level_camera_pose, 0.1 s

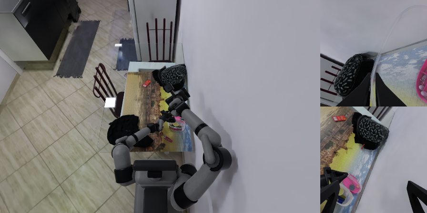R 103 868 594, 1 60 80, 80 -49 35, 89. L 104 1216 677, 70 7 71, 36 82 -44, 6. Camera 1352, 0 86 51, 100 0 0
R526717398501560580580451535089 L526804419570507571536582456006

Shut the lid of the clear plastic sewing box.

R526717398501560580580452535089 L524805416570496571540584465002
